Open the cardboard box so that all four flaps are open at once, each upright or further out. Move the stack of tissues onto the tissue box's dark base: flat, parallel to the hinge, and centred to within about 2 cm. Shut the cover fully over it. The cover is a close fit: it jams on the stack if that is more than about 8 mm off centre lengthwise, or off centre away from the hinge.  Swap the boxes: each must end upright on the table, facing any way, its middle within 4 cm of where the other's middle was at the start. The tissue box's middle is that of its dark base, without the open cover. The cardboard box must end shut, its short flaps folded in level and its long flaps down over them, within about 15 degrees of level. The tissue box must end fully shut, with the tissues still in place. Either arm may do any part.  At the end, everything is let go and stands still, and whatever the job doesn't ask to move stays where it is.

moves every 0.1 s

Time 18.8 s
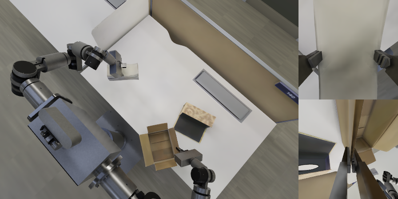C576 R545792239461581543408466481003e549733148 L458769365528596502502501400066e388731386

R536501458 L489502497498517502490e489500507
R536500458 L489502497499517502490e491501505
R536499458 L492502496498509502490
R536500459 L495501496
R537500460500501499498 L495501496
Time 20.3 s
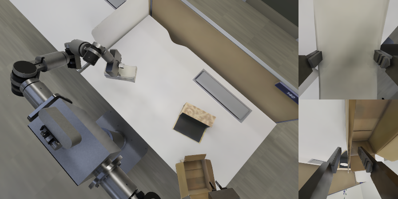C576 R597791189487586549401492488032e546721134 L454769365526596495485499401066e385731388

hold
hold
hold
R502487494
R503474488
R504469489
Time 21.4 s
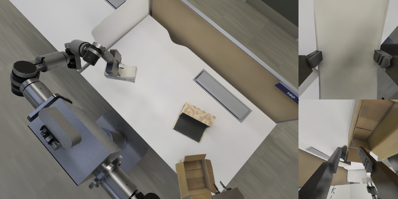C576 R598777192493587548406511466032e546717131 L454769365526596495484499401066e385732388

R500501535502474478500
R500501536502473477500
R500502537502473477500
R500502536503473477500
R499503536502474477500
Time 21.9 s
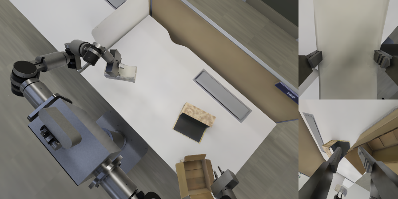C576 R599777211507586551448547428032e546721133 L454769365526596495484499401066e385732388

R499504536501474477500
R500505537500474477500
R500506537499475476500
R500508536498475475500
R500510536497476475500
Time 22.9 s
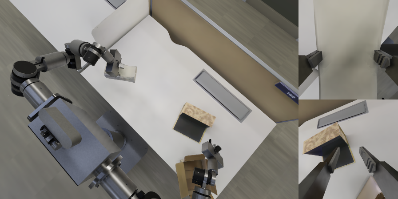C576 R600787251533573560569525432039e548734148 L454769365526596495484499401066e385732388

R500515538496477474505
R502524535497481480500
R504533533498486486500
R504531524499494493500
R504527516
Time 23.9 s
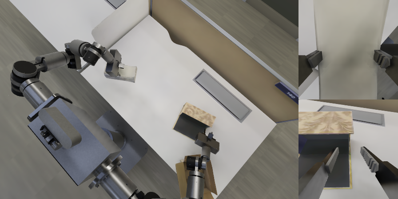C576 R602805268536567565588500452042e548742163 L454769365526596495484499401066e385732388

hold
R505507508
R510515515
R509519521
R510520522e509494531
R509517519e510490528
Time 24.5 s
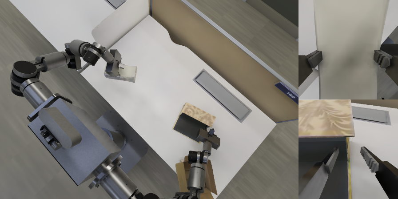C576 R608814275536567564587500451042e551742174 L454769365526596495484499401066e385732388

R509512515
R503507509501499500460
R500501503501499500460
R500500501500500500479
hold
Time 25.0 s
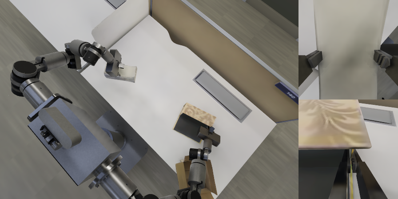C576 R609817279536567566588500452003e551741180 L454769365526596495484499401066e385732388

hold
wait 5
R486500508500499500498
R473499516500497500498
R463498524500496500498
R456498529500496500498
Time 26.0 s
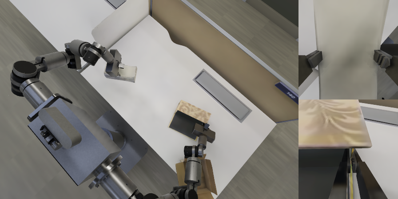C576 R598816286534567566589500455003e548745181 L454769365526596495484499401066e385732388

R454500529500496500498
R454500529500496500498
R453500530500495500498
R453500530500495500498
R453500530500496500498
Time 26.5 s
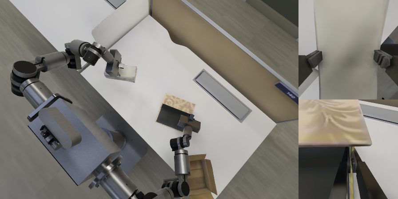C576 R573816303528567568593500462003e539753190 L454769365526596495484499401066e385732388

R452499530500496500498
R452499530500496500498
R454500530500496500498
R454500530501495500498
R451499530501495500498
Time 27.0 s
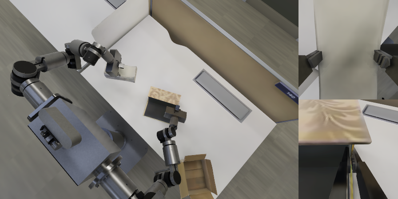C576 R549816319523567571595500469003e529757203 L454769365526596495484499401066e385732388

R451499530500496500498
R452499530500496500498
R453499530500496500498
R452499530500495500498
R451499530501495500498
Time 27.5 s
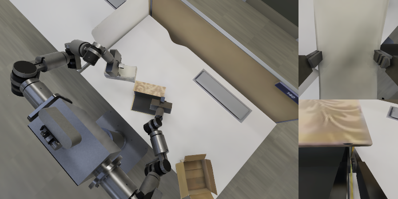C576 R523817335517567572597500476003e516757217 L454769365526596495484499401066e385732388

R451498530501495500498
R452500529500496500498
R451499530500496500498e469480534
R461498525501496499498e476480528
R500500500500500500498
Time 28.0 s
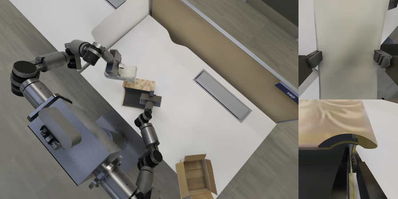C576 R507817345514567573598499481003e505753228 L454769365526596495484499401066e385732388

R500500500500500500498
R502499502
hold
hold
hold
R493498504500498501498
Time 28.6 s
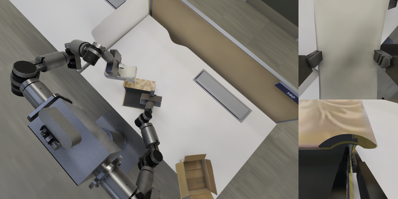C576 R507817345515567572598499481003e505752229 L454769365526596495484499401066e385732388

R487497508501497501498
R484497510
R484499509500499501498e493491511
R484500509e493489512
R486500510
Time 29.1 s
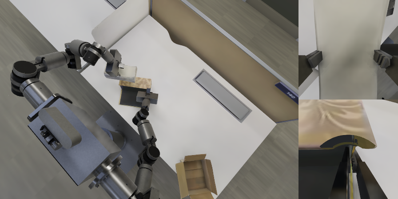C576 R499817350512567573599500484003e502748234 L454769365526596495484499401066e385732388

R490499506501499500533
R498499502501499499533
R501501500500500500516
hold
hold
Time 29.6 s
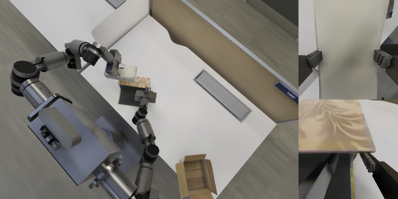C576 R497816352511566574599500485036e502746236 L454769365526596495484499401066e385732388

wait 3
R499493492
R497486485
R501482479
R499479476
R498474473e531499486
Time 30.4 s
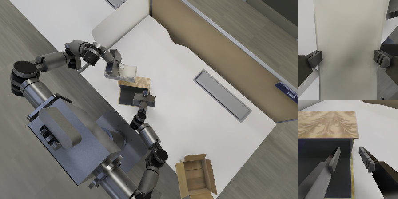C576 R494806342511566574599501485036e514749229 L454769365526596495484499401066e385732388

R498470471e530497487
R501475477
R501482483
R500491491
R500498498
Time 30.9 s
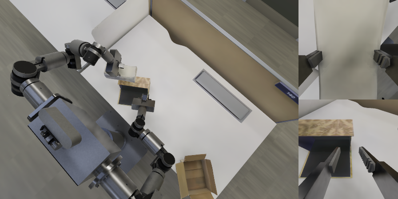C576 R493797332511566574599500485036e523749224 L454769365526596495484499401066e385732388

hold
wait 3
R511493493
R522486485
R537480476499501500500 L505506488
R544475469499502501500 L509511476
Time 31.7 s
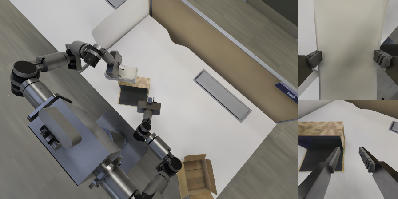C576 R504790324511567573599500485036e532747217 L456771362526596495484500401066e387733385

R547477461496507503500 L512518462
R546480455493511506500 L516523453
R541486449489516509500 L517525451e521526460
R539488443487521511500 L518527449500501500490e520528454
R536490443486521511500 L515533461
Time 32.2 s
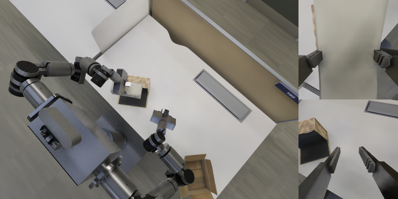C576 R527781297518581556590510457036e546742204 L464784337526596495484499401066e395744368

R536491442486522511500e508498485 L514538474
R536492442487522511500e505502484 L510545488e492526474
R534492441488522512500 L508548499e486528476
R534494441489523511493 L503546504
R534495441489523510493 L501543506
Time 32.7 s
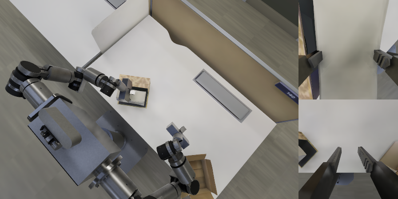C576 R546777265517595528560512421031e551739193 L468808333526596495483499401066e392755358

R534496440490523510490 L501534504e488516485
R533497441492523509492 L500527503e490516480
R533499440493523508489 L500518500
R533499441493524508490e511481453 L499513500
R532500441493524508491e510476451 L500507500
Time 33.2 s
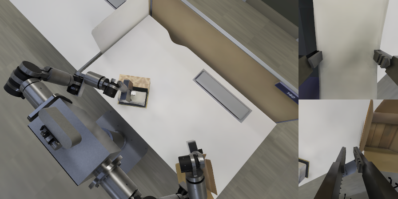C576 R563776233508599508518506402012e556734173 L468819335526596495484499401066e388760353

R532498443494523507493 Le497506487
R525499454495518506492 Le498507486
R517500468497513504494 L500500498
R508500483499507502500e501486483 L500500499
R502500496e503487490
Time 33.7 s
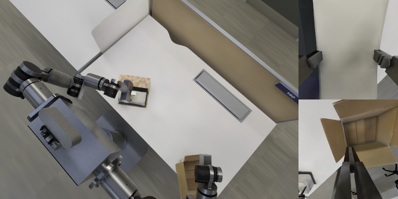C576 R573776215500600501493501400000e557727159 L469819335526596495484500401066e387761349

L500500499500501500506
Le499503492
L500500499500500500514e498504491
L499500499500500500510
Re502494498
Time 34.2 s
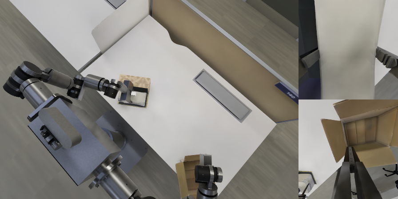C576 R573776215500600501493501400000e557726158 L469819335526596495483499402078e387762348

Re502494498
L500490499
L500480499
L501471500
L501466500
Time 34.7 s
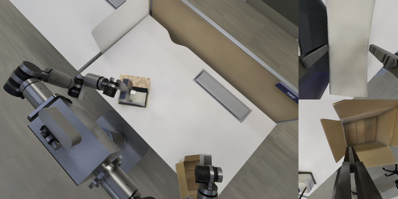C576 R573776215500600501493501400000e557725158 L468811335526597495483500402078e390760348

L500460501
L500454502
L500463502
L501472501e510486514
L501486501e505490514
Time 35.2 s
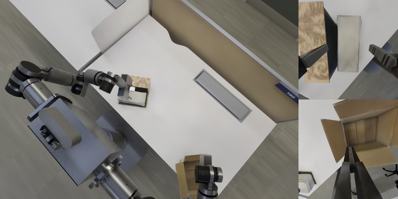C576 R573776215501600501493501400000e557725158 L469792335527596495483499401078e396754351

L500496501
hold
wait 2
R498505515 L501501509499491501500
R497509530 L502502517498482502500
R496512544 L503503525497474504495
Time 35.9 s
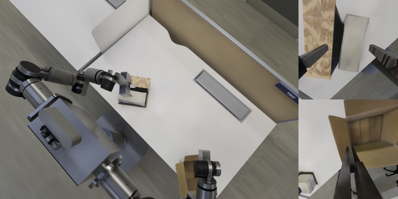C576 R572778223500600501493501400000e558726164 L469793340524597498502497400076e397752353

R496515552 L504503531496468505495e508486513
R496523538 L504502533496466506494e509482519
R497529521 L504503536497467506495
R499532506 L504503533497467505494
R501535497 L504502532496467505495
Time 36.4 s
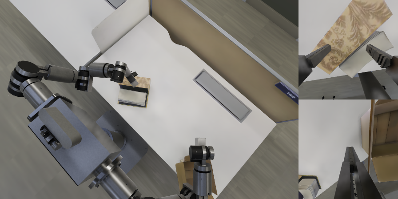C576 R571792237501600502493502400000e558731175 L471795358512599503563495422066e403744356

R502518485 L504502532496467505494e511474518
R502500477 L505502533496467505494e511468522
R504489473e498500478 L504502534497468505494
R504483470e498497476 L505502532497468505495
R505493464 L504510522497477503500
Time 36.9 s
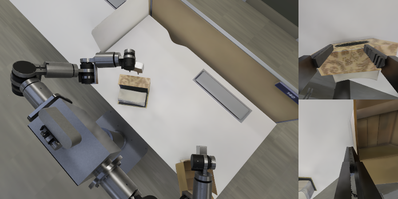C576 R573791224501600501493501400000e555732164 L473797376501600501596500473058e409731362

R506504457 L503519515499484500500e503485508
R504515463 L502530507501492497500e494504508
R503524472 L501538502502499496500
R502527481 L499531494
R502526488 L498520489
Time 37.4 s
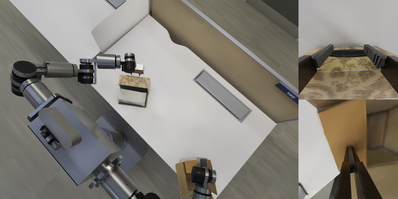C576 R574801209500600501493501400000e551731149 L474812376505600501599496484057e408733363

R501500492 L497505484499500502500
R500474494 L495493479498500503500e501497502
R502457492 L496487477498501503500e501496504
R502448489 L494485479499501504500
R503459479 L495485476
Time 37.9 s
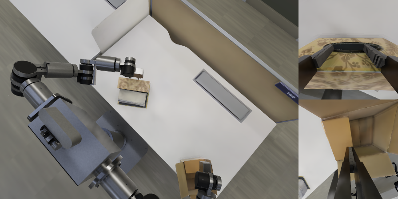C576 R575785203501600501493501400000e551725144 L472807366500600500599500484057e408734362

R504475470 L496487474
R506489457 L496490473499500499500
R507498446 L496493473498500499500
R507501439 L496495472497500498500e494510499
R507502439 L496496473496500497500e492511500
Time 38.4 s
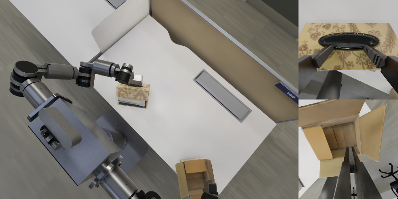C576 R578780177501600501494501400000e542709126 L471802350503600496599496484057e406739360

R507502439 L495498472496501497500
R506503442 L495500472496501497500
R505508456 L494498471
R503515470 L493497472
R502527488 L494493468
